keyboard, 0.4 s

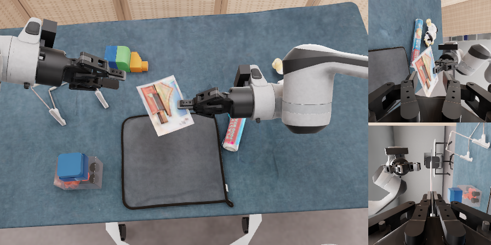R 3 642 308, -100 1 -4, 1 100 1, 2. L -155 574 339, 87 48 7, 49 -87 -5, 43. Camera 872, 0 93 38, 100 0 0

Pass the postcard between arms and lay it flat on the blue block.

R> r1 w1 x2 L> a3 r3 s2 k1 q1
